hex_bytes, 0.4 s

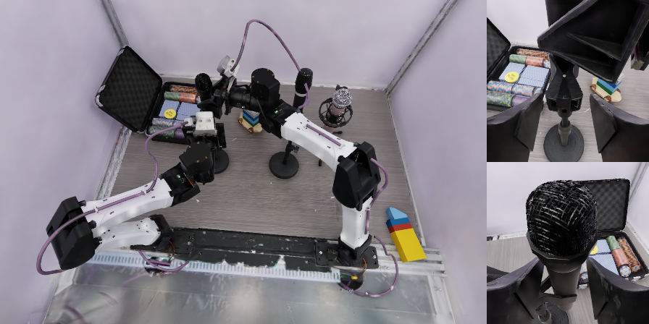R -107 599 537, -96 2 29, 29 -2 96, 52. L -99 654 475, -2 1 100, 100 -3 2, 59. Camera 912, 1 88 47, 100 -1 0

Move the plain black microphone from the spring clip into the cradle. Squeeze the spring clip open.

7F57F58077FE7F78057047FF80C7FF7F87FA7F9597
